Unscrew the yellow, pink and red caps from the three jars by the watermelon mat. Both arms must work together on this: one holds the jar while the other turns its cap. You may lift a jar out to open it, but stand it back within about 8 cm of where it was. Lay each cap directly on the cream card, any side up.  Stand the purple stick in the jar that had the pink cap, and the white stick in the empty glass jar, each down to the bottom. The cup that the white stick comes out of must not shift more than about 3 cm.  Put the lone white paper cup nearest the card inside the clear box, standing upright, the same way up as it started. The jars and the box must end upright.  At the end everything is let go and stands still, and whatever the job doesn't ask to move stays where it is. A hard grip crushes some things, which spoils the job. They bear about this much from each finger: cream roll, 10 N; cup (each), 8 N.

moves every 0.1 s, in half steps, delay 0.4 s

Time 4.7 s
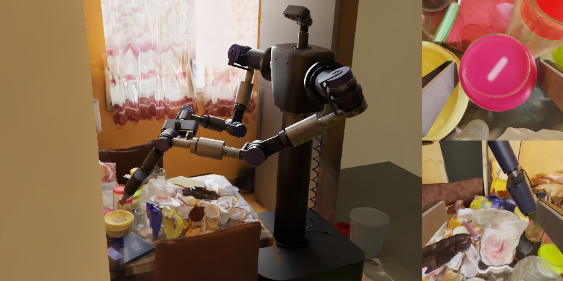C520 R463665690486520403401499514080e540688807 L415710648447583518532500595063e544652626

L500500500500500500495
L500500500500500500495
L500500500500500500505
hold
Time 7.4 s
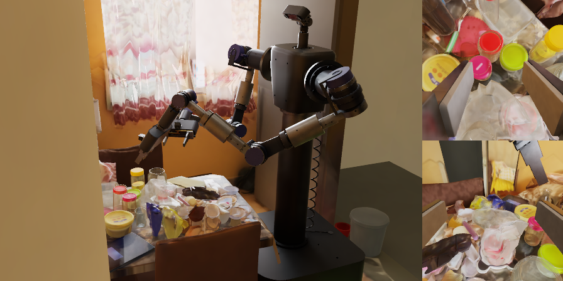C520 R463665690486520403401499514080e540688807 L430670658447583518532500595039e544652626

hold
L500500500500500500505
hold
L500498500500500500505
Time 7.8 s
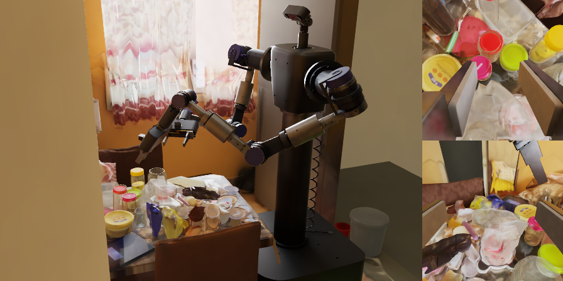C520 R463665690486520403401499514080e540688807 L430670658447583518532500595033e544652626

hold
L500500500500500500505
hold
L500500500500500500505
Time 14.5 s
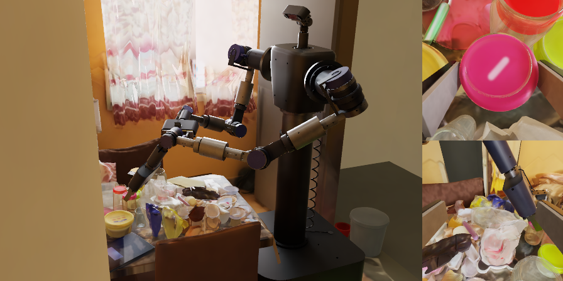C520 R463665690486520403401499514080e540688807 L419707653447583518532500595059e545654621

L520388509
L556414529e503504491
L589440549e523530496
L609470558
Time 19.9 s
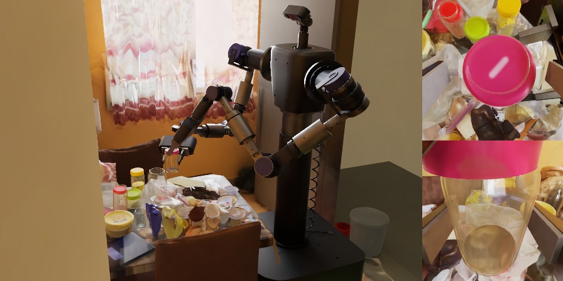C520 R461679673486521403401500514058e539687801 L463666675448584518533501594080e552660623

L488460504467556456500
L490466505477540470500
L494474504487522483500
L499492502495510492500e490456509
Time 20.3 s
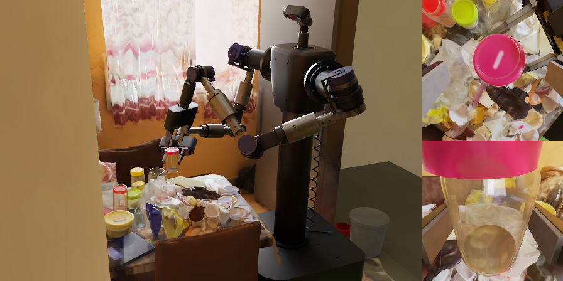C520 R461679673486521403401500514058e539687801 L463658675477597513564505577080e536637624

L499496502e496484494
hold
hold
hold
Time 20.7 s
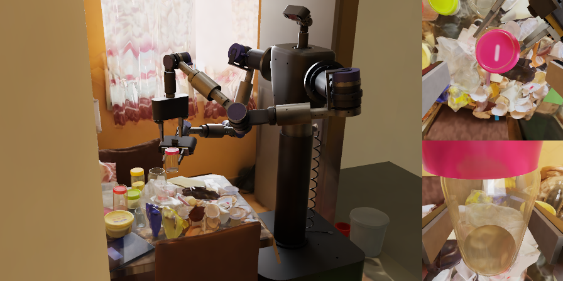C520 R461679673486521403401500514058e539687801 L462653676500600501582500557080e527614633

L499510502
L497520501
L497540503
L498556506
L499548504
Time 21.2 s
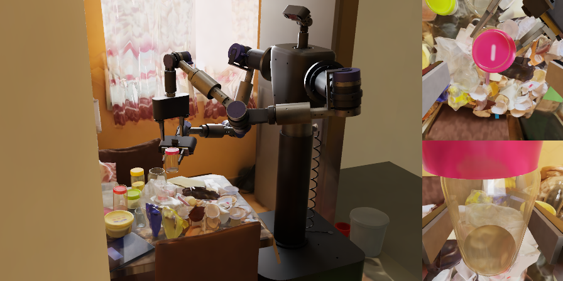C520 R461679673486521403401500514058e539687801 L462653676500600500583500556080e527613633

L499536502e502508488
L500524500e499500485
L501514498
L500506500
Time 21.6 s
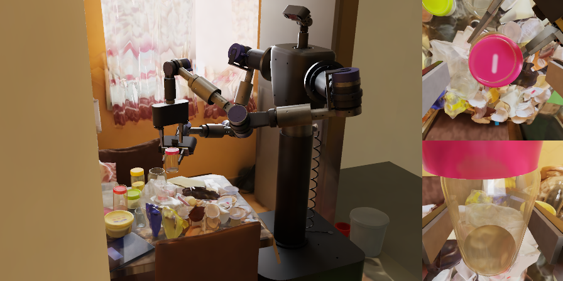C520 R461679673486521403401500514058e539687801 L462661677500600501583500556080e528617632

hold
hold
hold
L500500500500500500495
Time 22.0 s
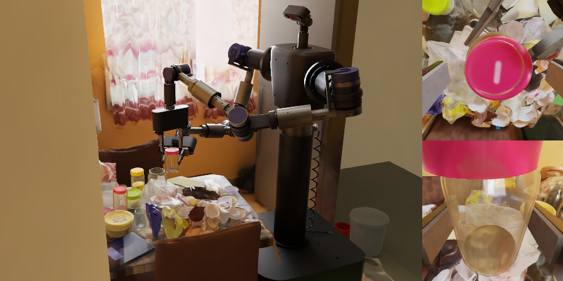C520 R461679673486521403401500514058e539687801 L461666677500600500583500556080e528618631

L500500500500500500495
L500500500500500500491
L500500500500500500491
L500500500500500500491
L500500500500500500491
L500500500500500500491
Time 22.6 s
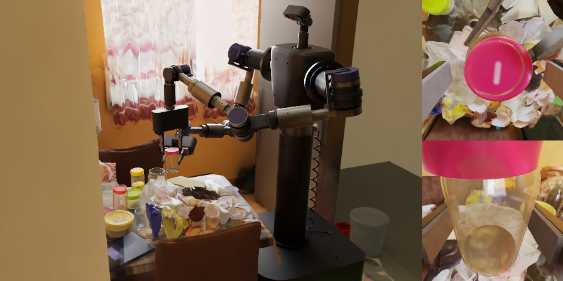C520 R461679673486521403401500514058e539687801 L461666677500600500583500556074e528618631

L500500500500500500491
L500500500500500500491
L500500500500500500491
L500500500500500500495
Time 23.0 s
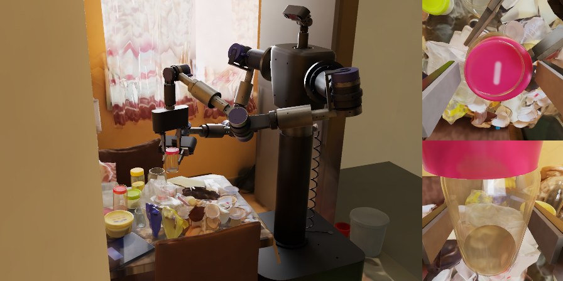C520 R461679673486521403401500514058e539687801 L461666677500600500583500556061e528618631

L500500500500500500495
L500500500500500500495
L500500500500500500506
hold
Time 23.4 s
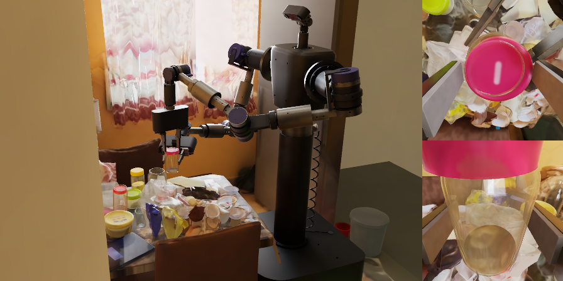C520 R461679673486521403401500514058e539687801 L461666677500600500583500556058e528618631

hold
L500500500500488500500
L500500500500476500500
L500500500500448500500
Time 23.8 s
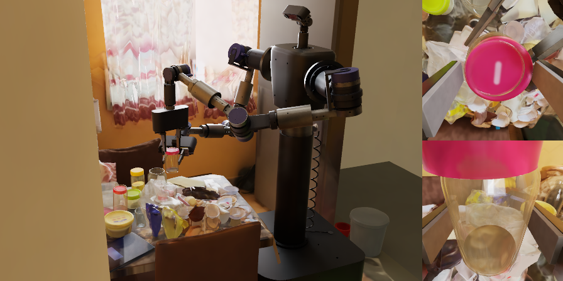C520 R461679673486521403401500514058e539687801 L461666677500600500583500556058e528618631

L500498500500426500500
L500500500500418500500
L500500500500412500500
L502500501500412500500
L500500500500414500500e501498504
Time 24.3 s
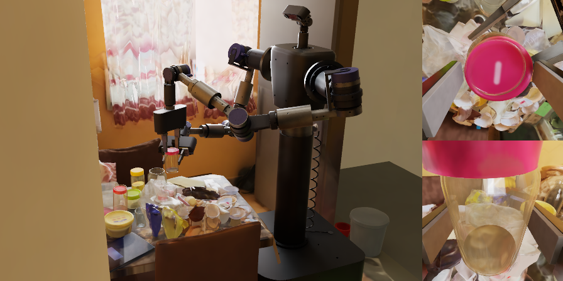C520 R461679673486521403401500514058e539687801 L461666676500600500562500579058e529619631

L499500502501412498500e499498504
L500498500500412500500
L502498501500414500500
L500496500500414500500
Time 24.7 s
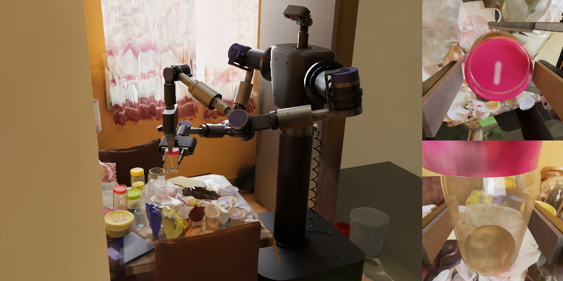C520 R461679673486521403401500514058e539687801 L461666676500600500497500600058e529621634

L501494503500418500500
L501490503500424500500
L499488502500460500500e496488494
L499488502500494500500e493482485
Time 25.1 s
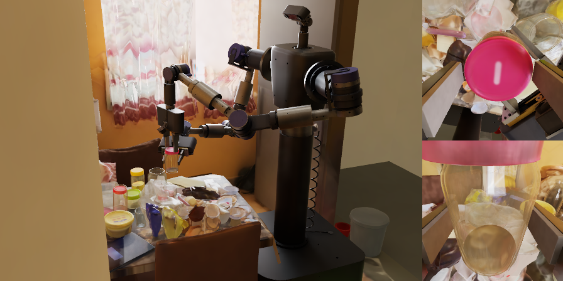C520 R460680674486521403401500515058e539687801 L461665676500600500433500574058e530621635

L500492500
hold
hold
hold
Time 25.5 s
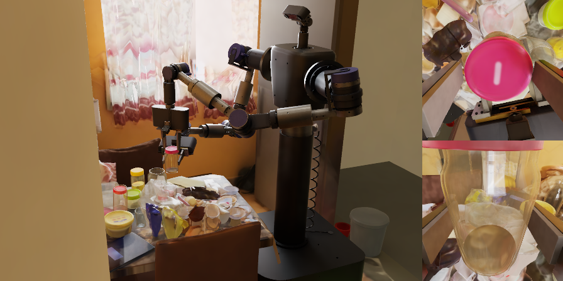C520 R460680674486521403401500514058e539687801 L462664675501600500408501540058e530621636

hold
L500488500
L500476500
R478500496 L528476527500496500500
R455500494 L558478557
R411498487 L581506582500494500500e515536524
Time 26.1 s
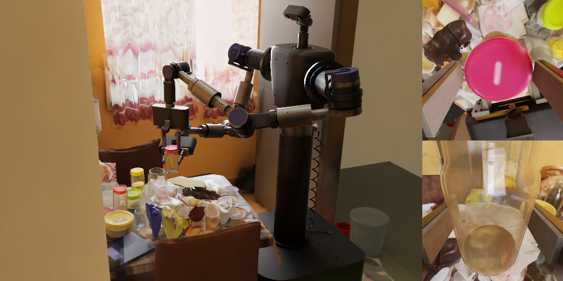C520 R461680673486521403401500514058e538687801 L461663676500600500408500540058e529620636

R373498482 L594532598500492500500e523550532
R360494481 L574578590501494498500
R360494481 L545616580500494500500
R398492487 L522638568500494500500
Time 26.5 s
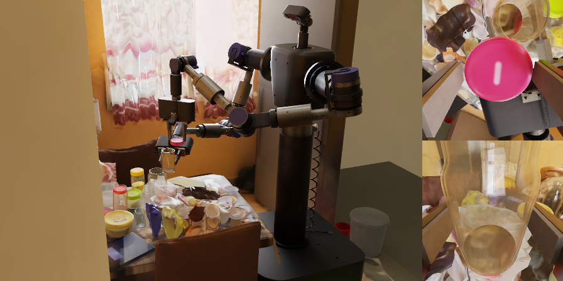C520 R454680672487521403401500514058e532685798 L469658685499600501407499537058e530622639

R437492492 L506648553501494498500e529544519
R470496495 L503650550499494497500e526532522
R492500499 L502650547498496499500
L502630535
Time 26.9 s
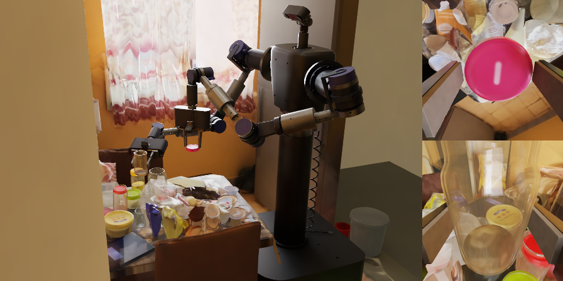C520 R426679668486521403401499514058e511676791 L483677704500600501405499532058e537634646

L503608520500498500500
L501580509
L500556500
L501532498
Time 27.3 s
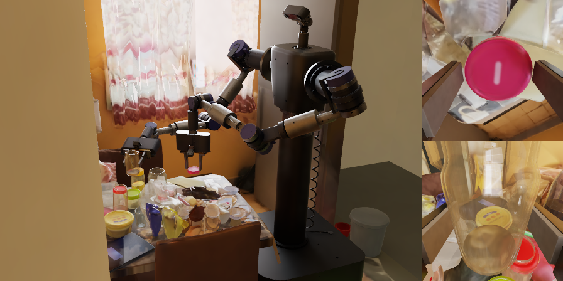C520 R420679667486521403401500514058e505672789 L483709714500600501404500528058e542640652

L500516500
L500508500
hold
L500500500500500500514
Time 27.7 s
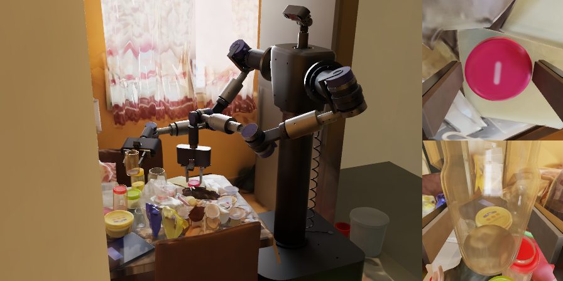C520 R420679667486521403401500514058e505672789 L483724716500600501404500527058e544641654

L500500500500500500509
hold
hold
hold
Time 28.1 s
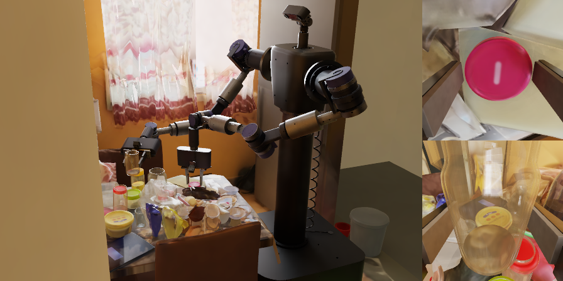C520 R420679667486521403401500514058e505672789 L483726716500600501404500527063e544641654

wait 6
L500486500
L500472500
L501436492500496500495
L500404483502492501495
L498378463506482502491e464476423
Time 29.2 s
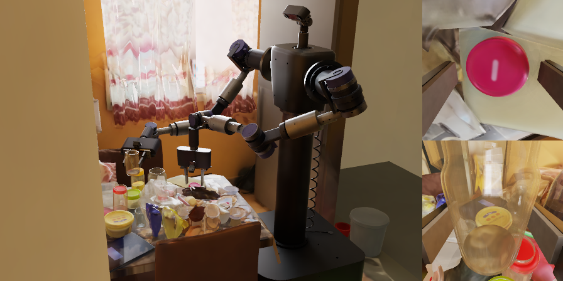C520 R420679667486521403401500514058e505672789 L483725716500600501404500527067e543641653

L499358444508472501491e465474409
L496372411510468502491
L496394388512464502491
L493440361512464502491
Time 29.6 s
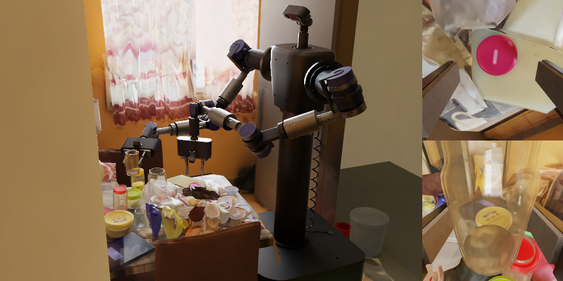C520 R420679667486521403401500514058e505672789 L484709714500600502402499522061e540639646

L492476346512466502491
L493494338510464502491e553574413
L491500337510464502494e564578436
L494516347511464500500
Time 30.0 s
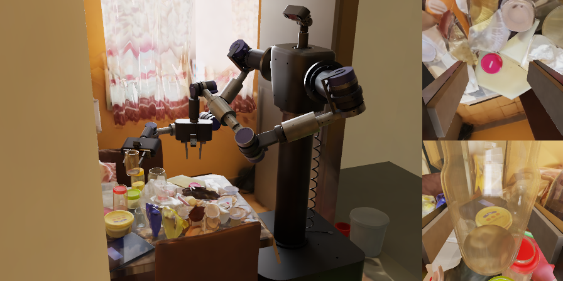C520 R420679667486521403401500514058e505672789 L483684695497599511400497496047e537638624

L493524349511464500500
L494554400508472501500e559560477
L492582452506482500500e556568520
L498568487505490498500
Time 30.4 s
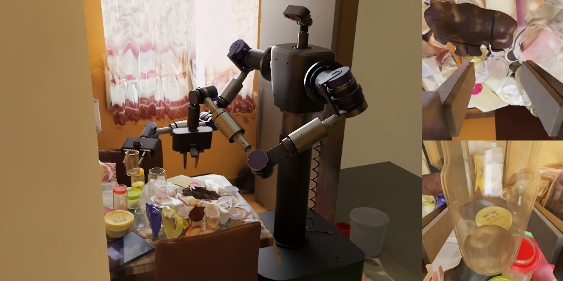C520 R420679667486521403401500514058e505672789 L481682660492598518405498470038e546651605

L500542494503492499500
L499520497e514516516
L500506500e505510515
hold
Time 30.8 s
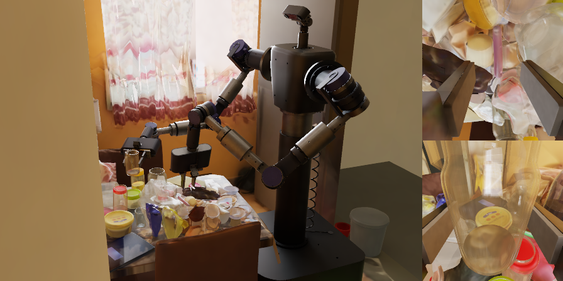C520 R420679667486521403401500514058e505672789 L480694642489597521412500453037e557662599

hold
hold
L504512495500500500495
L505522491498500499495
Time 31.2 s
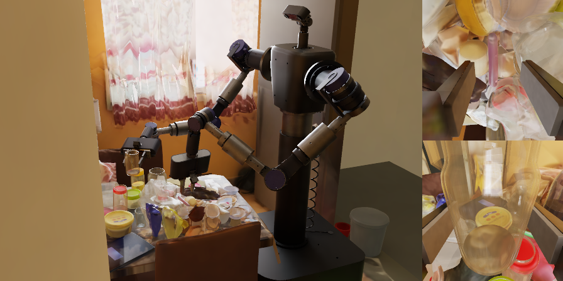C520 R420679667486521403401500514058e505672789 L479698641487597522413500450037e560665600

L509542488496500499495
L512558485498498499495e533532520
L509550493498498499495e528530529
L502536505500500500495
L499522504
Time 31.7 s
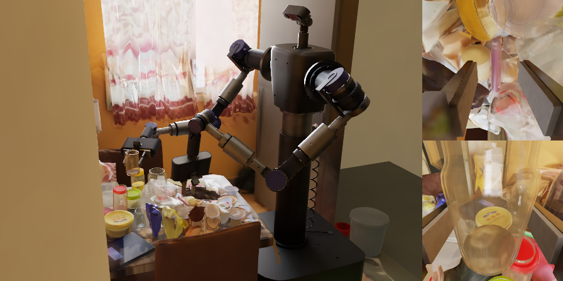C520 R420679667486521403401500514058e505672789 L480701640488597521413500451032e561666600

L499514502
L499508502e501504515
L500502500e499504515
hold
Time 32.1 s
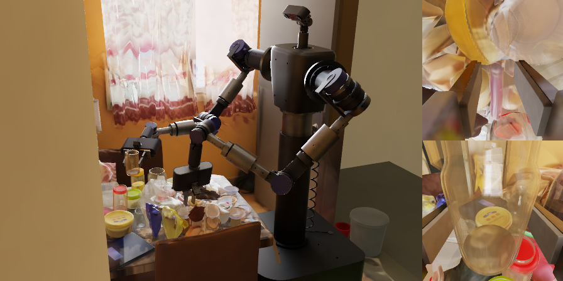C520 R420679667486521403401500514058e505672789 L481710639488597520413500450026e566670603

hold
L500500500500500500495
L500500500500500500495
L500500500500500500495
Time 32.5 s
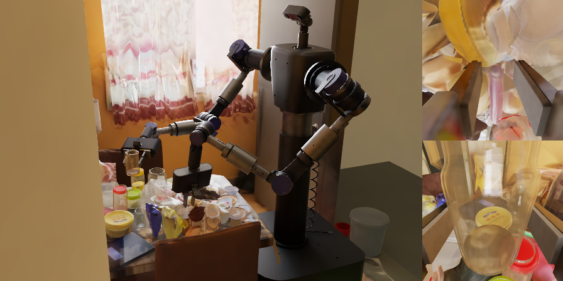C520 R420679667486521403401500514058e505672789 L480712639487597520413499450026e567671604

L500500500500500500495
L500500500500500500495
L500500500500500500495
L500500500500500500495
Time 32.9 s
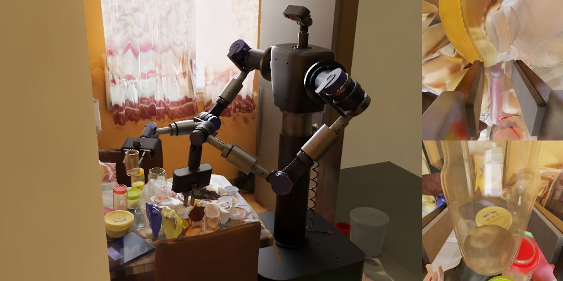C520 R420679667486521403401500514058e505672789 L480712639487597520413499450021e567671605

L500500500500500500495
L500500500500500500495
L500500500500500500495
L500500500500500500495
